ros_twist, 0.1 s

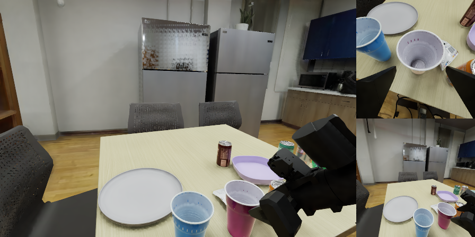R 231 115 119, 67 19 -71, 27 -96 0, 86. Camera 19 425 393, 88 -39 -26, -40 -92 3

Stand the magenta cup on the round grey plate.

twist: {linear: {x: 0.029, y: 0.015, z: -0.046}, angular: {x: 0.00, y: 0.00, z: 0.00}}
gripper: {position: 0.086}
